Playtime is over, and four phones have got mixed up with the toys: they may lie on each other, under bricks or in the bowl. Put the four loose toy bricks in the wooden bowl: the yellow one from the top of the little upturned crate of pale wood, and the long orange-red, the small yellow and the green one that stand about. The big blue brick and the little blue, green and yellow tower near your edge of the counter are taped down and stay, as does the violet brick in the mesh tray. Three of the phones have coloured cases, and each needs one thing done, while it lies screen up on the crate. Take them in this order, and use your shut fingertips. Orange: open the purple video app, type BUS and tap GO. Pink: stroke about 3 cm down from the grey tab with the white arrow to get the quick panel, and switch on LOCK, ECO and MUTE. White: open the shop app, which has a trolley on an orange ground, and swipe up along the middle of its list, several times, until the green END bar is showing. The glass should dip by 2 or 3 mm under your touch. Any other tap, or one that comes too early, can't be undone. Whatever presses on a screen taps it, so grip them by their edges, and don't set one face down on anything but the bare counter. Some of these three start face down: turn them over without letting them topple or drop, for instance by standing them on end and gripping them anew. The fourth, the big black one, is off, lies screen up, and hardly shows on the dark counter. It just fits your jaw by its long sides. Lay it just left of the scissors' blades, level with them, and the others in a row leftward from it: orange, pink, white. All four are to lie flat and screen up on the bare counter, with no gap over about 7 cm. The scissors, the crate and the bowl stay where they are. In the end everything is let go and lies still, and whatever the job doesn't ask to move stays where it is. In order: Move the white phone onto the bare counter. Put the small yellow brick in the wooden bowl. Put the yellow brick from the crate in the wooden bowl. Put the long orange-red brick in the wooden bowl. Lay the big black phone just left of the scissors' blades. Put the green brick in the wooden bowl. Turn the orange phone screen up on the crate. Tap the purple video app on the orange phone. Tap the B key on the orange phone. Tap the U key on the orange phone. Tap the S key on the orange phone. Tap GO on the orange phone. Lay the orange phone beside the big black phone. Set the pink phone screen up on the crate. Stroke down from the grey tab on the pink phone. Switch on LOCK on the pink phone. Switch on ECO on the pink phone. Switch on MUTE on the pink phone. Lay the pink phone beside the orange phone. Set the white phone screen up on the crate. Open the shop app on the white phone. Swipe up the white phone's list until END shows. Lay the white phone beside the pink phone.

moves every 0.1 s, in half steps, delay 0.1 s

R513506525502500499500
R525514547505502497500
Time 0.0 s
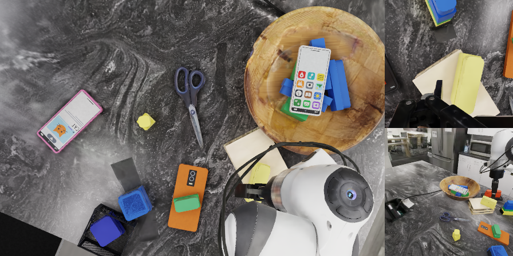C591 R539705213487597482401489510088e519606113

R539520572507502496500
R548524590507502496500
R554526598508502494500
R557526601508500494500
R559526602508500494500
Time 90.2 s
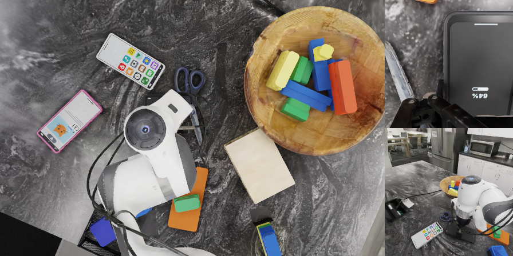C591 R480744249500600499400500499084e514614154

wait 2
R500502500
R500506500
R500510500
R499512502
R499510504
R498508506
R498508508
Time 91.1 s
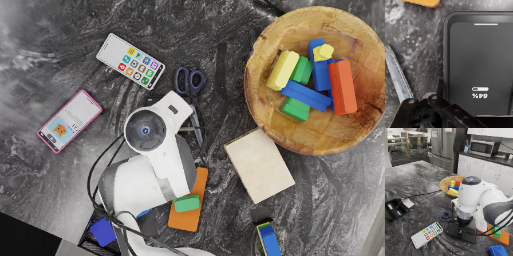C591 R480744248500600499400500499084e514614154

R498506508
R498506508502500501514
R498506508
R498506508
R498508506
R499508504
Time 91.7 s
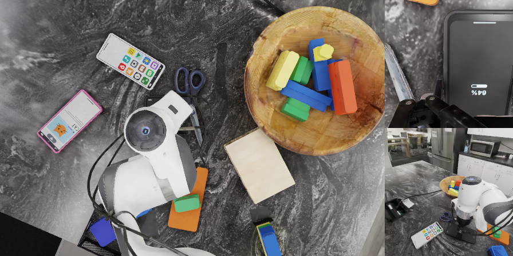C591 R480744248500600499400500499088e514614154

R499508502
R500508500
R500506500
hold
hold
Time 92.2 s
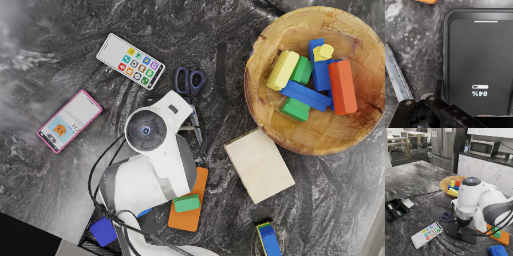C591 R480745249500600499400500499088e514615154

hold
R499486502
R499474502
R502450494500506500500
R505430485498510499500
R512426460498524499500
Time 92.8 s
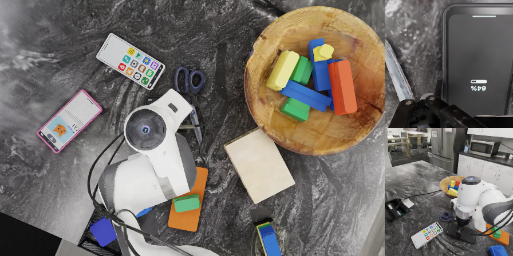C591 R480743250500600501400500500088e514614153

R517430438498538501500
R522444421495548503500
R526456408495552503500
R529464404496554501500
R530466402498554501500
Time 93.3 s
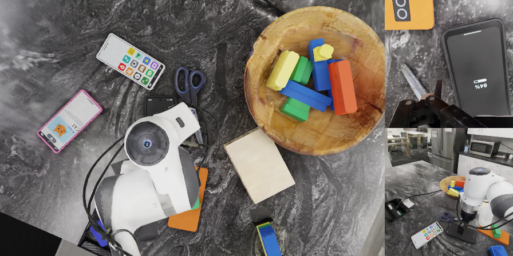C591 R483735244500600501403500524088e513610143

R528466402498554501500
R528466402497554503500
R530466402497556503500
R529468404497556503500
R529474404498556501500
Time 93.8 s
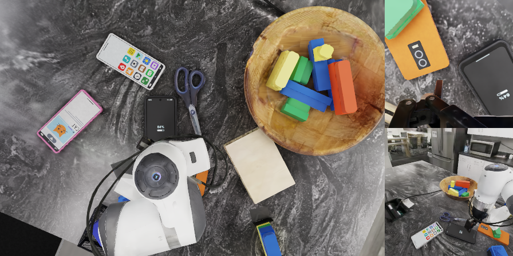C591 R487730231500600501417499555088e513607129

R529478404498556501500
R529484404498556501500
R528486406497556503500
R528488406497556503500
R528488408498554501500
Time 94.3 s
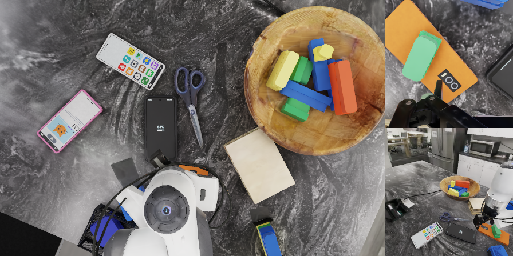C591 R491728219500600501441499580088e512606115

R524490428498540501500
R520492433499536502500
R519494439498534501500
R518496441498532501500
R516494448498526501500
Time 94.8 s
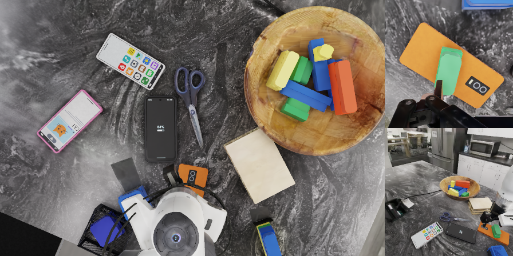C591 R495727210500600501462499593088e511607103

R511500455498522501500
R510504461498518501500
R509510463498516501500
R509512465498516501500
R508512467498516501500
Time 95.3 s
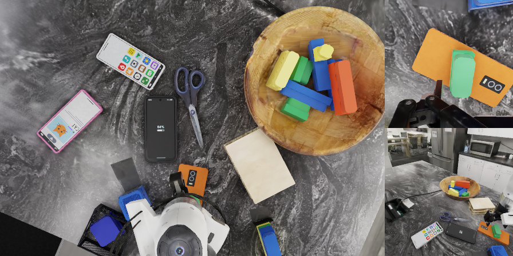C591 R496728205500600501473499596088e510608098

R507510471498512501500
R505506476499510502500
R503504482499506502500
R502502486
R502500486
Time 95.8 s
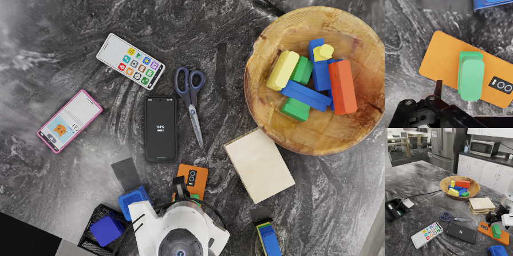C591 R497729203501600501477500597088e510609096

R503500489
R503500489
R503500489
R503500490
R502500492
